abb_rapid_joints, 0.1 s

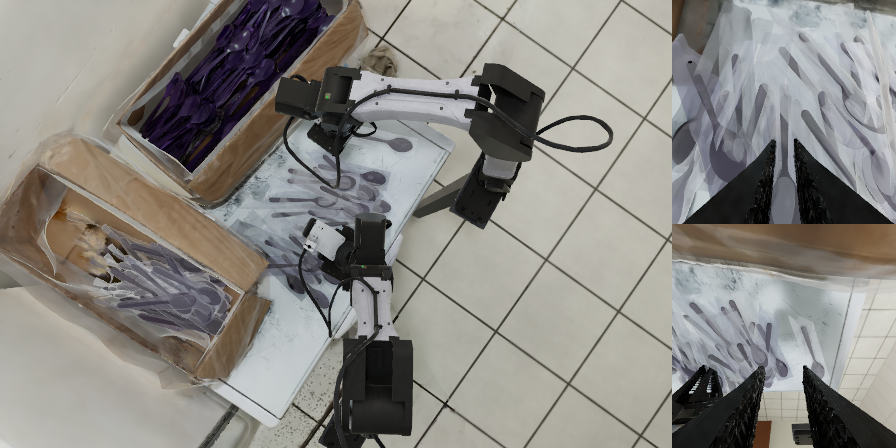R joints 16 104 75 -61 -1 23, 311 -173 128, -1 2 -100, -12 -99 -2, 41. L joints -62 109 43 -7 -31 -57, 231 21 23, 57 1 -82, 0 -100 -1, 20. Camera 202 21 1138, 2 -4 -100, -87 -50 0
T_ROB_R: MoveAbsJ [16.4,103.6,75.2,-61.4,-1.3,22.8], vmax, fine, tool0;
T_ROB_R: g_MoveTo 41.2;
T_ROB_L: MoveAbsJ [-61.6,108.6,43.3,-6.6,-31.2,-56.7], vmax, fine, tool0;
T_ROB_L: g_MoveTo 20.5;

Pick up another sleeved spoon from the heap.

T_ROB_R: MoveAbsJ [16.4,103.6,75.2,-61.3,-1.3,22.8], vmax, fine, tool0;
T_ROB_R: g_MoveTo 41.1;
T_ROB_L: g_MoveTo 0.0;
